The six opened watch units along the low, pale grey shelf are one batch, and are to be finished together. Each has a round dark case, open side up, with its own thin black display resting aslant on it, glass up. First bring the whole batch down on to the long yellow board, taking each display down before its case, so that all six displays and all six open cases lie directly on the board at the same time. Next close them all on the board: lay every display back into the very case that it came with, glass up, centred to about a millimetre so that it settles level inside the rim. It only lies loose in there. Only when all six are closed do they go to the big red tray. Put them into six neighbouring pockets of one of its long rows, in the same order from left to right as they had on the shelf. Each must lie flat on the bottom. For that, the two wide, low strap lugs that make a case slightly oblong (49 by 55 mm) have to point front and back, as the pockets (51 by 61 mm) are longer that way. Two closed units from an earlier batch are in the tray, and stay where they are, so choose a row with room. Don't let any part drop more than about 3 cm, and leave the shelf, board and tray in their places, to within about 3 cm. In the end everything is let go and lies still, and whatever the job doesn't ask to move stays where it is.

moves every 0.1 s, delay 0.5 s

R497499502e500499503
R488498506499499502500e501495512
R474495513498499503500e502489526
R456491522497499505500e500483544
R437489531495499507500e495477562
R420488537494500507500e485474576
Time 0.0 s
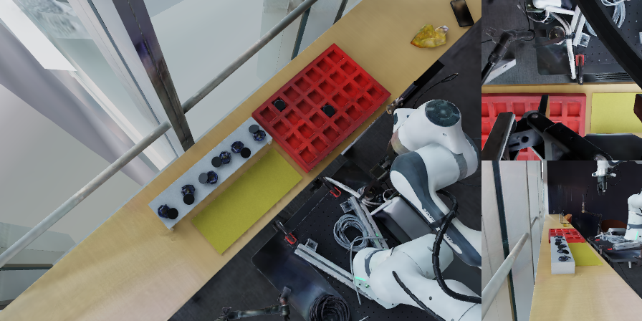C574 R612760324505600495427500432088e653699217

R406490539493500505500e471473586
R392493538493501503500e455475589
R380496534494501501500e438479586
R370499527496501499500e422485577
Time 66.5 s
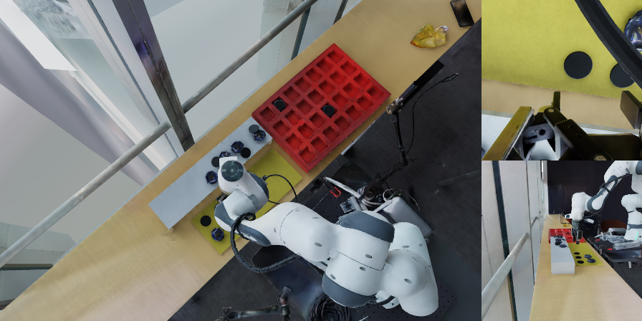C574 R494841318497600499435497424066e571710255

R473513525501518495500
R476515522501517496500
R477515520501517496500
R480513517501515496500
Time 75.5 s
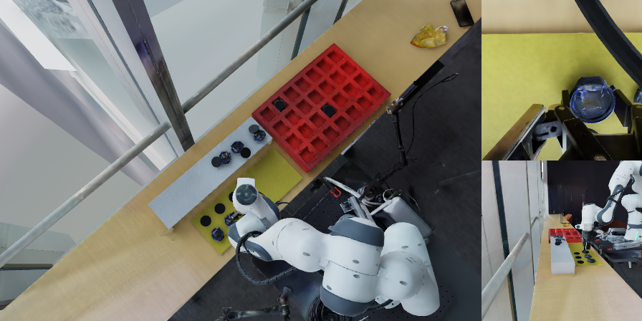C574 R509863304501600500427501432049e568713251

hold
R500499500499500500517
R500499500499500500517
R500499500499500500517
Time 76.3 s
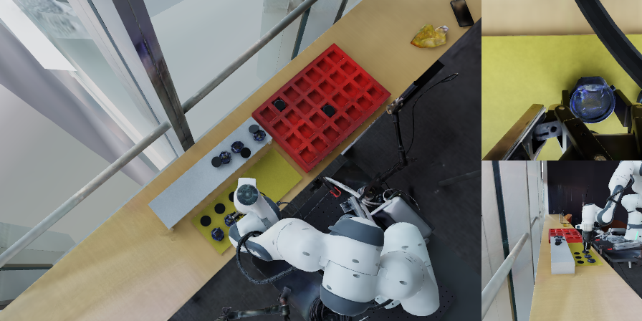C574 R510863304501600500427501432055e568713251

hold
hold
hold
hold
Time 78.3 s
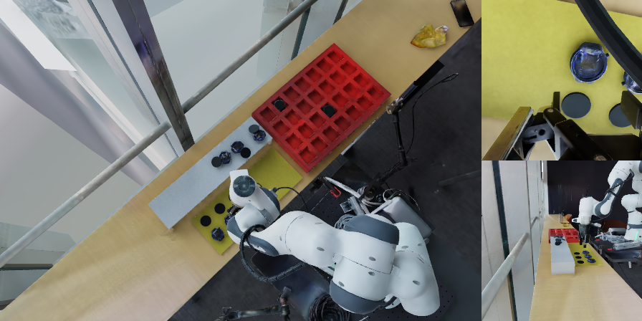C574 R504849311498600501447500415066e574707254

R482487532500470498500
R481492534500470497500
R481498535500470497500
R479503538501471496500
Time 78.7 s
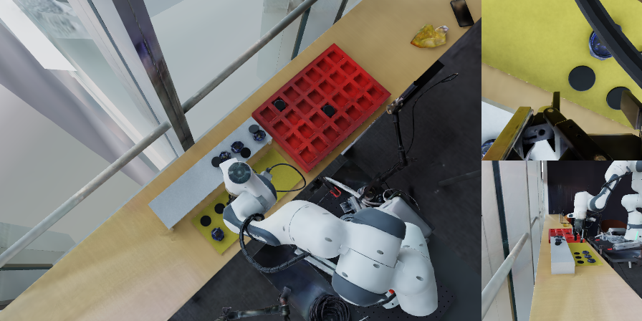C574 R500841319498600500472500404066e575706258

R479508539501471496500
R478511539501471496500
R477513539501471496500
R483513530501478496500
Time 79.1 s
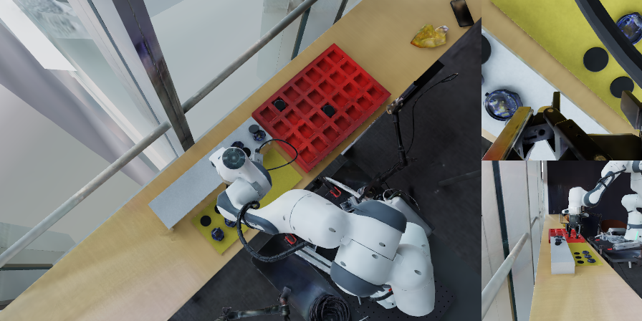C574 R494834327497600499500499400066e575708262

R485514527501482497500
R486515524501484497500
R487514523500485497500
R490514521500488497500
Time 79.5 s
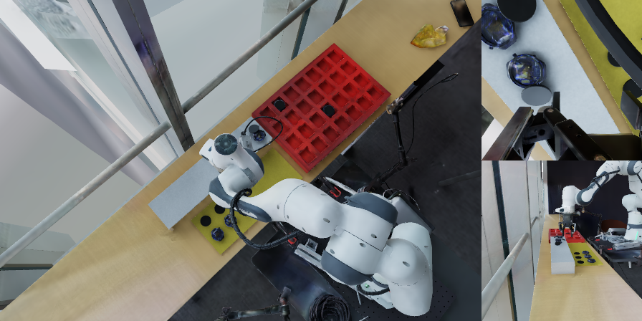C574 R488834336497600500528500404066e571712268

R493516518500492497500
R495517514500495497500
R496519511500496496500
R497519509500497497500
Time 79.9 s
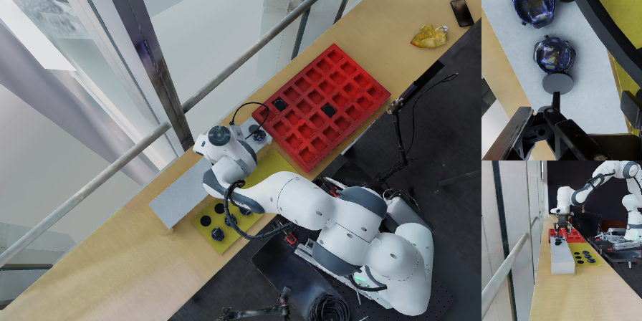C574 R484835342497600500543501410066e568717272

R497519509500497497500
R498519509500498497500
R498516509500498497500
R499514507500498498500
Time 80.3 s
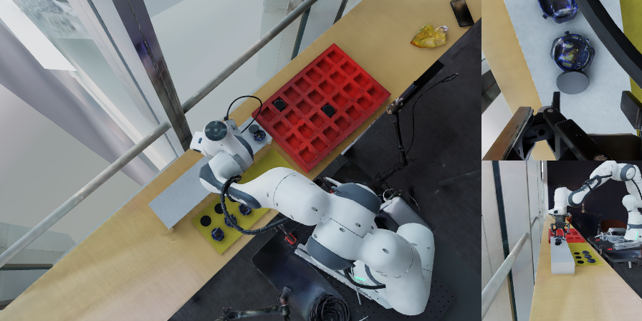C574 R482837346498600500547501412066e566721274

R500511506
R501510505
R501509504
R501509504
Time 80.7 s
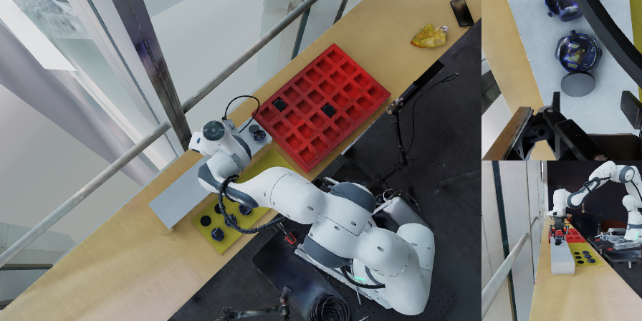C574 R481839347498600501548501412066e565723275

R501509504
R501507503
R501504502
hold
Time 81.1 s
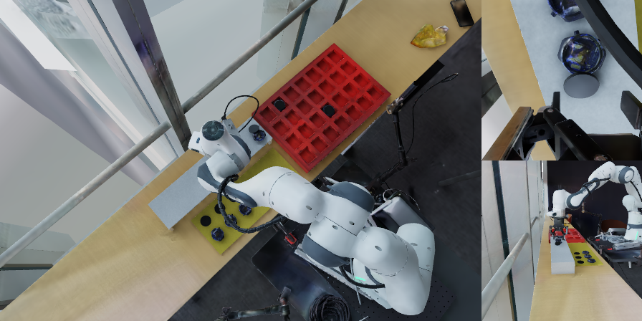C574 R481840348498600501548501412066e564724276

hold
R500497499
R500498499
R501499499
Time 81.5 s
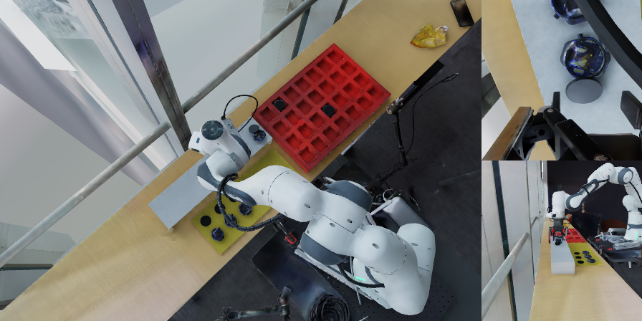C574 R481843349500600500549500413066e563725277

R501499499
R501499499
R501499499
R501499499
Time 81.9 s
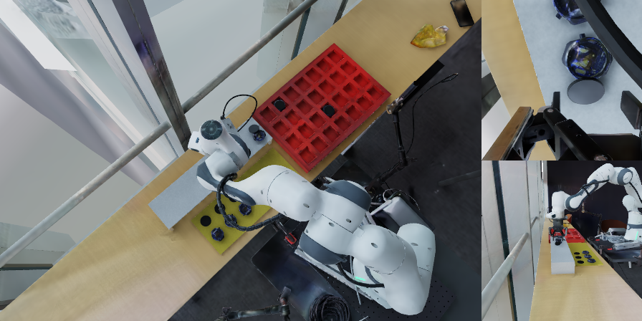C574 R481842349500600500550500413066e563726277

R501499499
R500505501
R498511503
R498515504
R497518504
R496516504
R495513504
R494510504
R493507504
R493506505
R493505505
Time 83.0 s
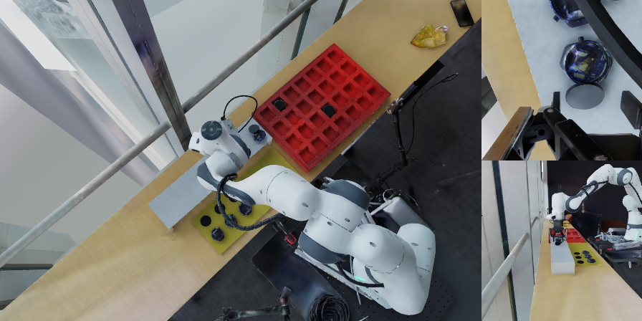C574 R482846349501600500550499413066e563727278

R493505505
R493505505
R493505505501500502460
R494505504500500502460
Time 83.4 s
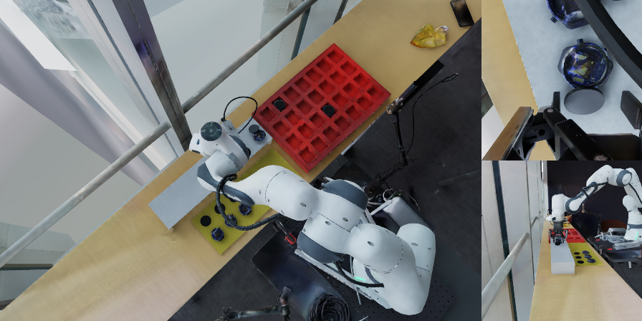C574 R482847348502600499550498413066e562728278

R495504503500500501460
R497502501500500501460
R498500500500500501460
R499500499499500500460
R500500499499500500460
R500500499500500500460
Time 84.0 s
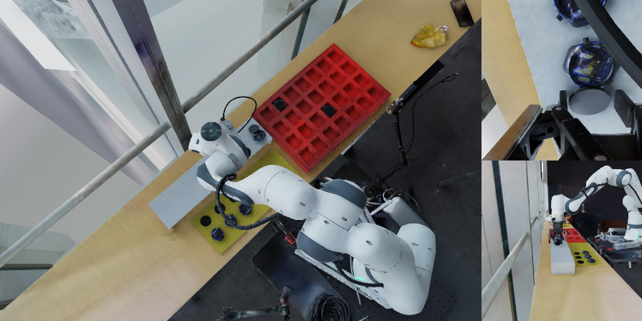C574 R481848350501600500550500413045e562729279

hold
hold
hold
hold
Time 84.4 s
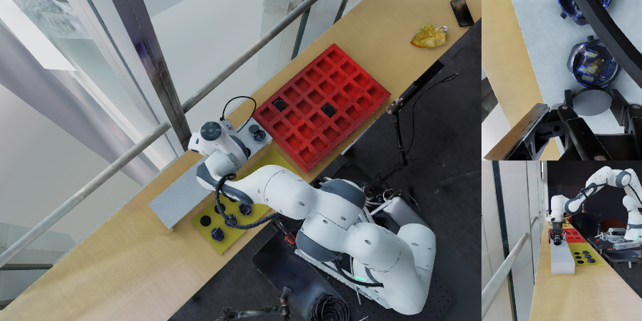C574 R480848350500600500550500413044e561730279

R501494499
R501489499
R505476496500505500490
R511464493500509499490
R524462485499516499490
R537464475499521499490
R548474467498525499490
R554482463498526499490
R556489462499527499490
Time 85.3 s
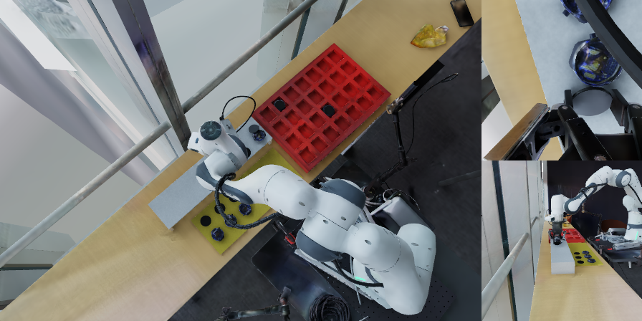C574 R479846351499600501548501412044e562728278

R557492462500527500490
R556495462500527500490
R555497462500527501490
R551505465499526501490
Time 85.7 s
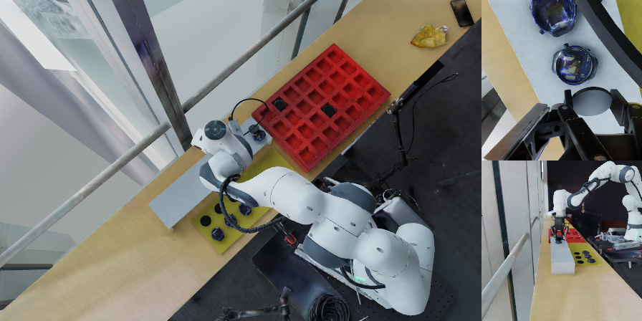C574 R487839346500600500530500405044e566720273

R546513467499526501490
R534525475499526501490
R523533483500526501490
R514525490501520500490
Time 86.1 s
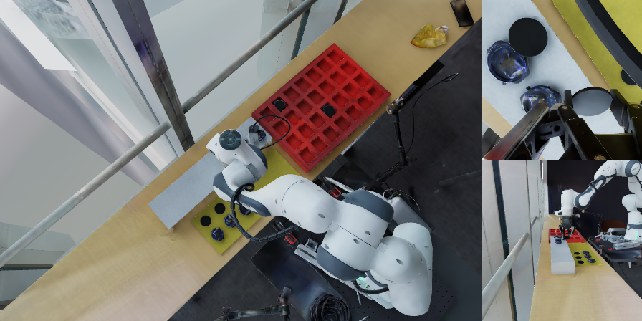C574 R499839338501600501506501400044e571712268

R508526495501517500490
R504525496501515500490
R502525497501514500490
R502522498501512500490
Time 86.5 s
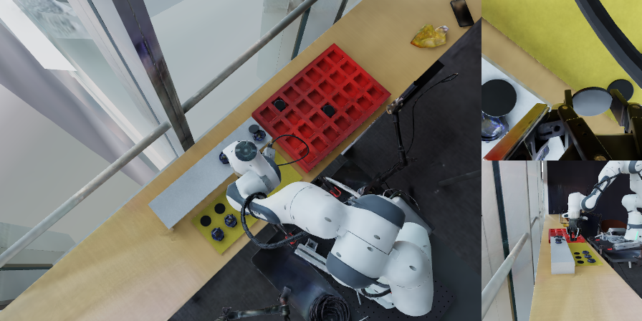C574 R509846331500600499483499402044e574709265

R501519499501508500490
R500515500501506500490
R499512500500504500490
R499511501500504500490
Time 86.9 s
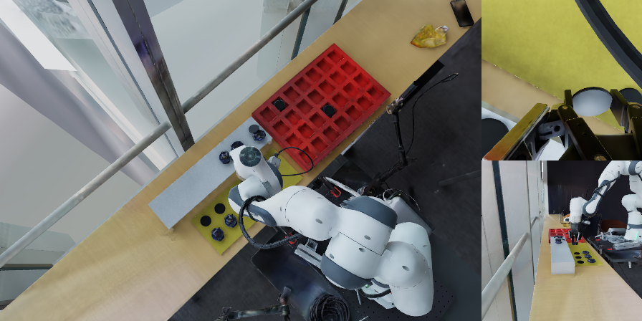C574 R511854330500600499469499405044e571711264

R499510501500503500490
R499510501
R498510501
R498507501
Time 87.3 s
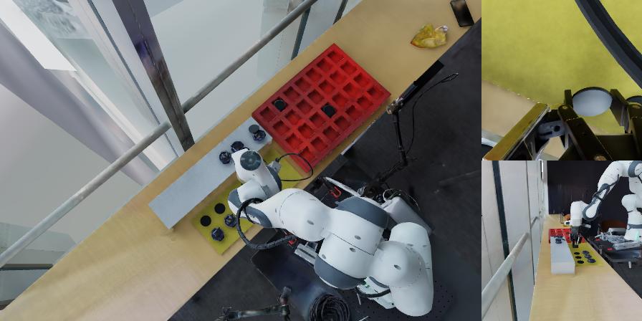C574 R512859330501600500465500406044e568714264

R498504501
hold
hold
hold
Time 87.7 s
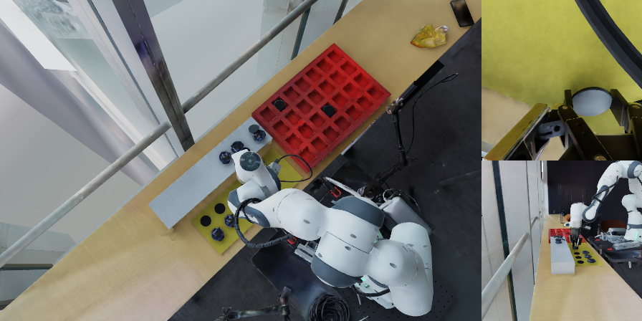C574 R512862330501600500464500407044e567716265

hold
hold
R501499499500501500523
R501499499500500500523
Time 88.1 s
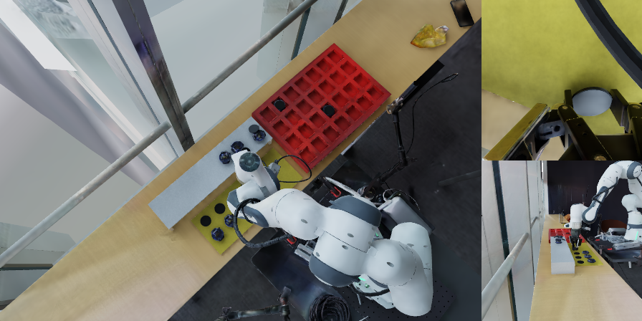C574 R511863330501600500464500407044e566717266

R501499499500500500523
R501499499500500500516
R501499499500500500507
hold
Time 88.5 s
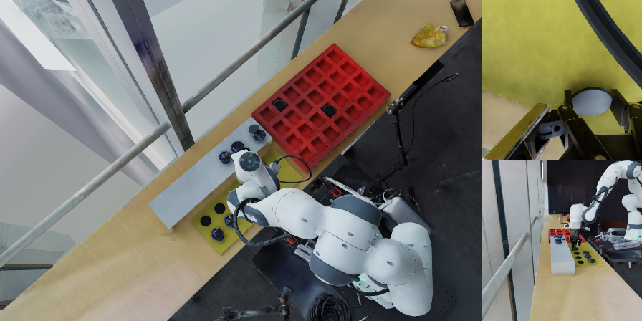C574 R511863330500600500462500407044e566717266

hold
hold
hold
hold
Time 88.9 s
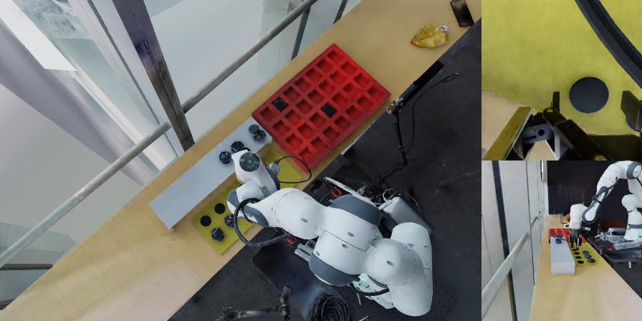C574 R511863330500600500462500408067e566717266

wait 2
R502499499
R502499499
R501493499500500500508
R501487499500500500508
R501472499500496500506
R502460499500493500500
R503443499500487499500
R504431498499482499500
R497437504498480499500
R491448511498480499500
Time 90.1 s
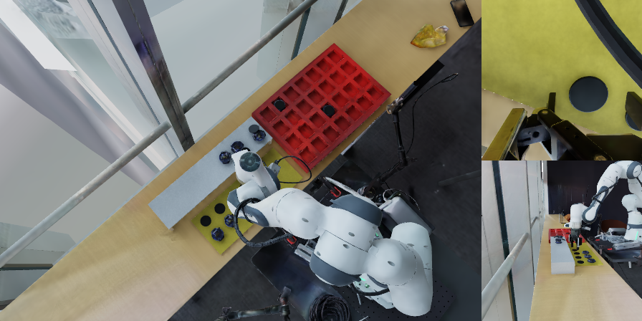C574 R510861330500600500463500407074e568715266

R484468521498481498500
R477483530499481498500
R471495537499481497500
R466504541500480497500
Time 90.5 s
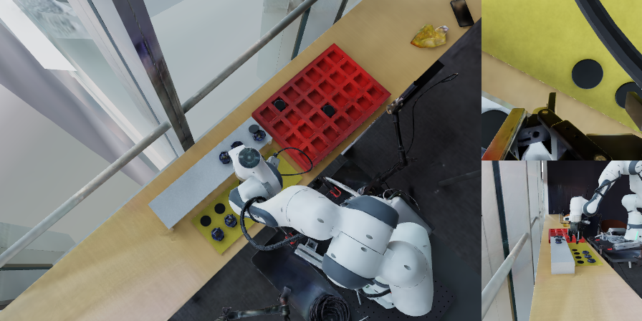C574 R509845332499600502475502403074e574709265

R464510542500481496500
R471513532500485496500
R473516528499487496500
R476517523499487497500
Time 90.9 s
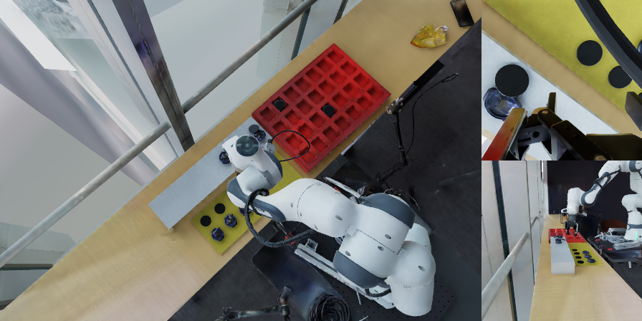C574 R504834337497600501491500400074e577707266

R477516521499488498500
R479515519499489498500
R484516514498492498500
R487517509498494498500
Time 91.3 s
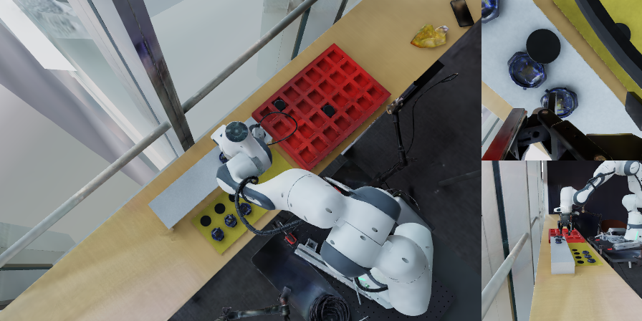C574 R497835347498600501504501400074e572712271

R490518506498495498500
R491518503498496498500
R491517502498496499500
R491517502498497499500
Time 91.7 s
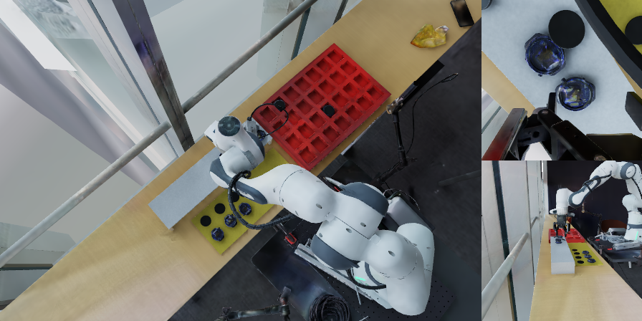C574 R492837352499600502512502401074e568718274

R492515502498497499500
R492513502498497500500
R492510501498497500500
R493509501498497500500
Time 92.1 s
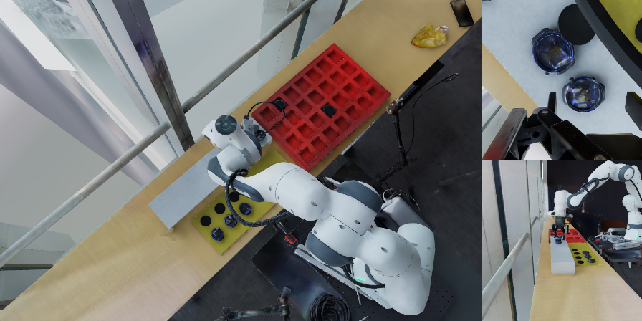C574 R491841353500600502513502401074e567721276

R493508501498497500500
R493507501498497500500
R494507500498497500500
R496505500
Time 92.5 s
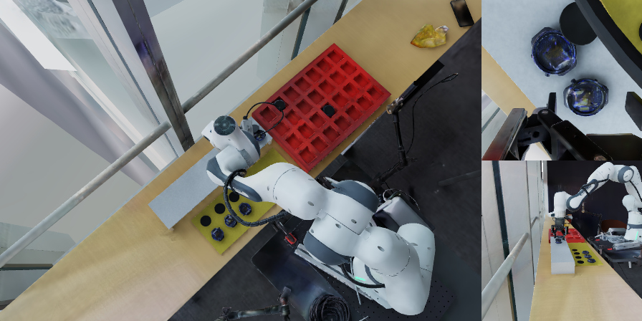C574 R491843354500600502513502401074e565722277

R498503500
hold
hold
R502498500
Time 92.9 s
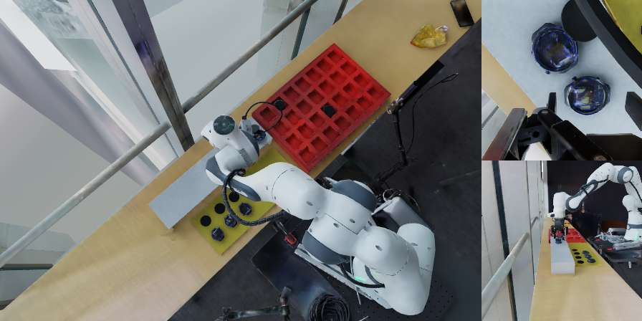C574 R490844354500600501515501401074e565724277

R502498500
R502498499
R502498499
R502498499
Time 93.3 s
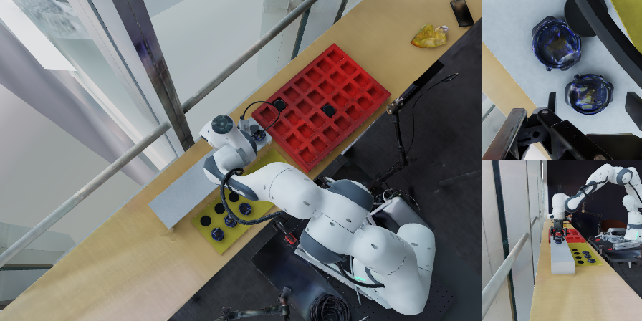C574 R489845354500600500516500401074e564725278

R502498499
R502498499
R501503499
R500507500
R500510500
R500513500
R500513500
R500513501
R499510501
R498508501
R497507502
R497506502
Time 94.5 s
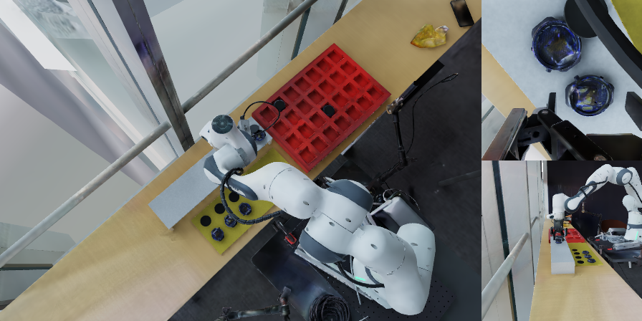C574 R489846354500600499516499401074e563726278

R497506502
R497506502
R497505502501500501460
R498503501501500500460
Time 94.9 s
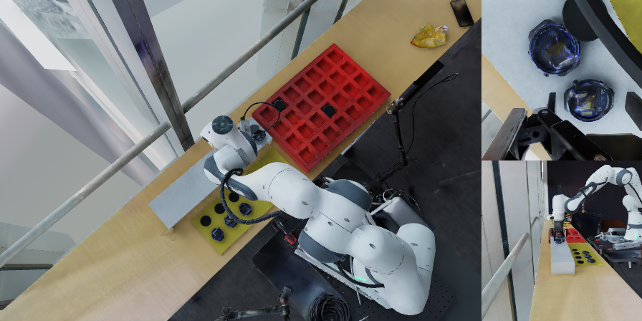C574 R490847354501600499516499401074e563727278

R499501501501500500460
R499499501500500500460
R499498501500500500460
R499498500500500500460
R499499500500500500460
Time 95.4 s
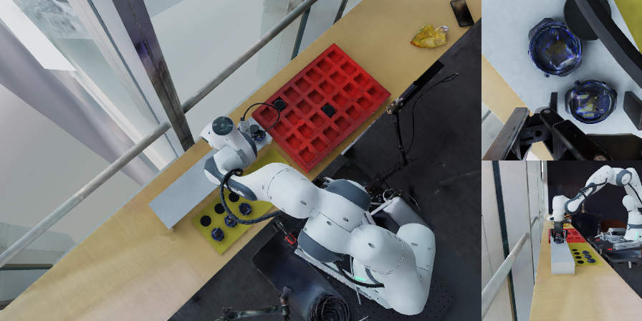C574 R489849354500600500516500401062e563727278

hold
hold
hold
hold
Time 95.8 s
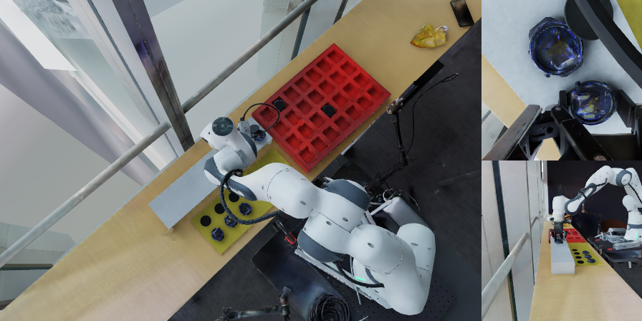C574 R489849354500600500516500401054e563727278

R501494500
R501489500
R504476497500498500490
R508464493500496499490
R519462483500492499490
R530464472499489498490
R541474462499487497490
R547483456499486497490
R549491454500485498490
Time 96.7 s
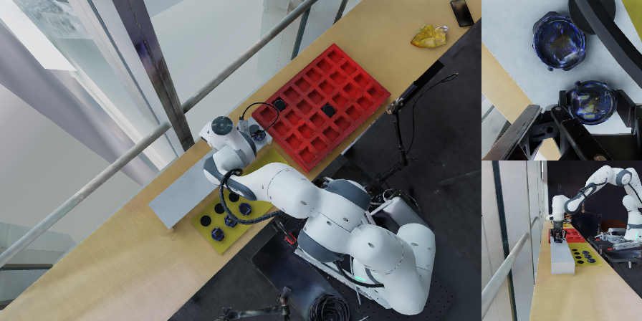C574 R487846355499600501517501401054e564725278

R550497454501485499490
R549500456501485499490
R548505457501485499490
R547509458501485500490
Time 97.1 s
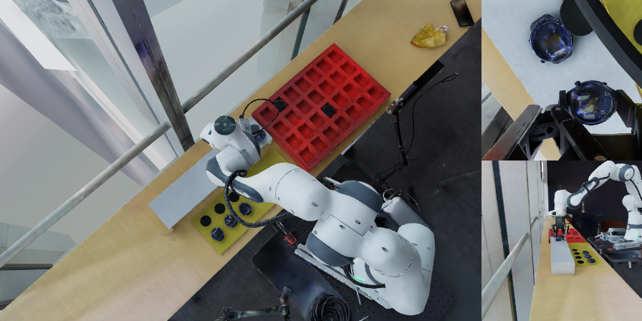C574 R492838349499600499528500404054e569718275

R544511460500485500490
R542516461500485500490
R539520463500485500490
R536522465501485500490
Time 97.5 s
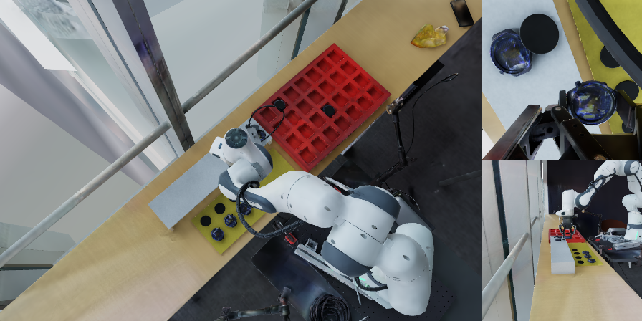C574 R502840338500600500541500409054e575710270

R532524469501486500490
R527523473500488501490
R523521478500490501490
R519518483500492501490
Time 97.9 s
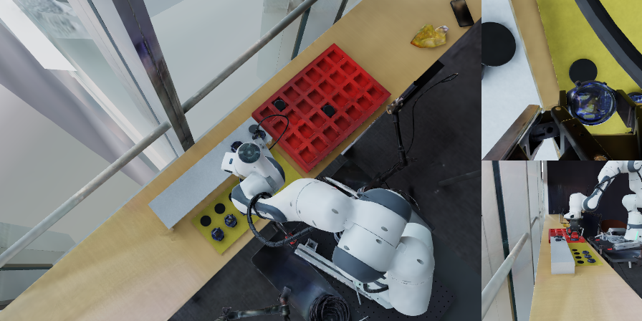C574 R512846328501600499554499416054e578706268

R516515488500494501490
R512514492500496501490
R509514495
R507513497
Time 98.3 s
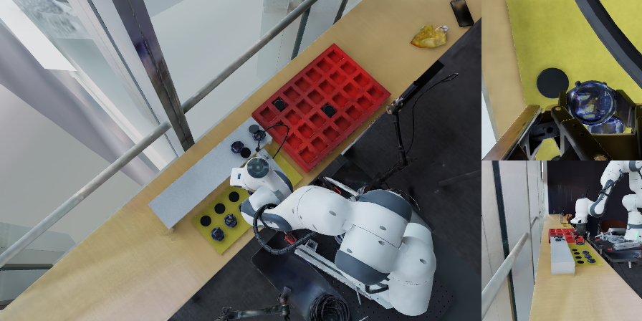C574 R519855320501600500564499423054e578706267

R507512498
R506512498
R506512499
R505510499
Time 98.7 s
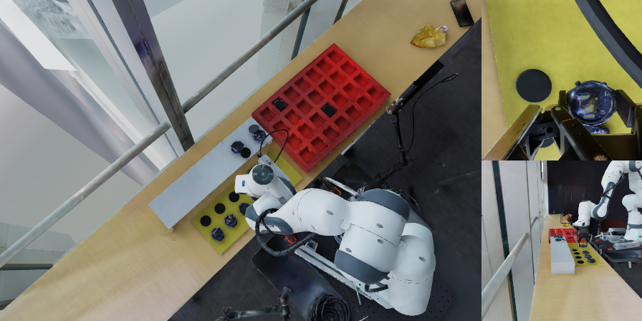C574 R521859317501600500568500426054e578706268

R505507499
R504504500
R503502500
R503501500
